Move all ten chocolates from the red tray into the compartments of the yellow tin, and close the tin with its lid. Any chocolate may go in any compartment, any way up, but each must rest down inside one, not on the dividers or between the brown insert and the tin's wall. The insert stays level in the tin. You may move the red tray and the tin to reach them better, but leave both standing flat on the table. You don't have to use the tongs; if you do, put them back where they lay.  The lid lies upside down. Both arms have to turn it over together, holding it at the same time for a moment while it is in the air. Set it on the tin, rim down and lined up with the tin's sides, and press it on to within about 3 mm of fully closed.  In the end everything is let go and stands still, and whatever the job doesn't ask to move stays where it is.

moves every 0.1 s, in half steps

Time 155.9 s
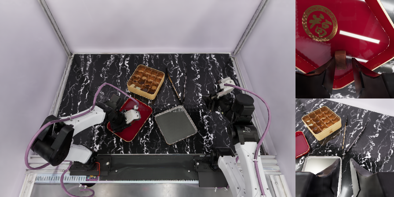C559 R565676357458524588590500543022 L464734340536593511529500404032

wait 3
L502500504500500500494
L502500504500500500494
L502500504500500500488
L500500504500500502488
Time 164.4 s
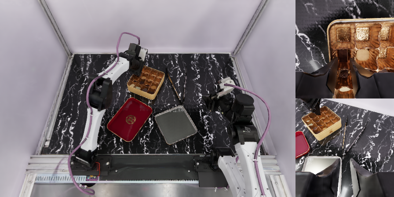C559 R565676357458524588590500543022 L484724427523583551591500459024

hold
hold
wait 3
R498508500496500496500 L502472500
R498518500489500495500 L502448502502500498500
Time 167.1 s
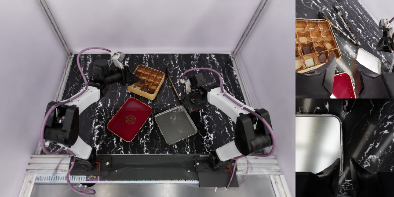C559 R558720361488595529591498542022 L487687390582522553556447436033

R499530490472504483500 L501428448522516462500
R501524488476502486500 L498436460519512470500
R504520481479502488500 L497438466519512474500
R504512483481502490500 L497442468518510476500
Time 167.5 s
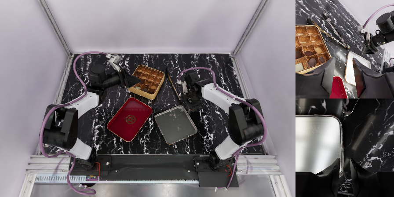C559 R558725362493598520591498542022 L487682385586509550546443432035

R503510488483502490500 L495452468516510480500
R503510486485502491500 L494464477513508487500
R504504481489502493500 L492474485509506491500
R504498483491500495500 L493486489506504495500
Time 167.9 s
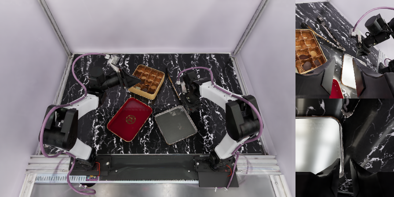C559 R557726362495598517591498542022 L488679383587503549541442430035

R505496485493500495500 L491496491
R505496485493500495500 L491504493502504498500
R505496485493500495500 L491504493
R503496488493500495500 L491502493
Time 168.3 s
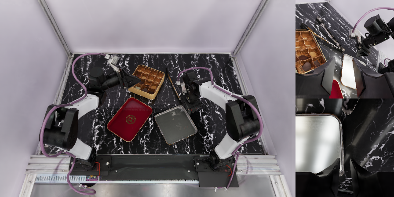C559 R558726361496599515591497542022 L488679383588502548540442429035

R501498492 L491502493
R502500496 L491500493
R502504496 L491500493
R502504498 L491500493
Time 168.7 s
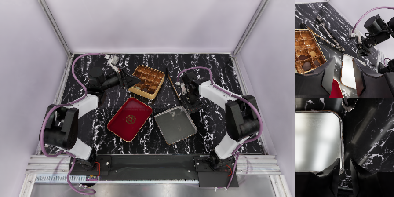C559 R558726360497599514591497542022 L488680383588502548540442429035

L493500493
L495500494
L500498496
L500496498
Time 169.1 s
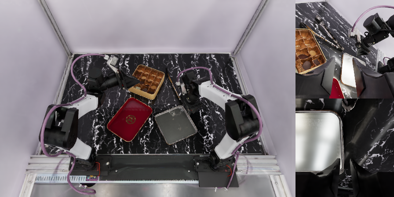C559 R558726360498599513591497542022 L487680383588501547539442429035

hold
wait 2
R499514494494500499500
R499528486490498497500
R500540482485498495500
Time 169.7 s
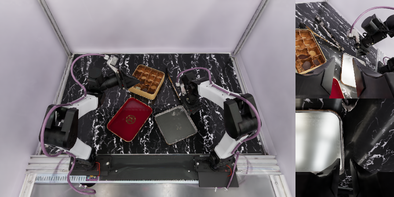C559 R558728359499599510591497542022 L487680382588501547539442428035

R502542480483498494500
R504544479483500494500
R506544479481500494500
R504530483487500495500
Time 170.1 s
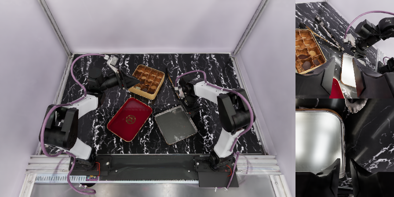C559 R559734357502600501590497543022 L487680382588501547539442428035

R503516490494500499500
R502504496
hold
hold
hold
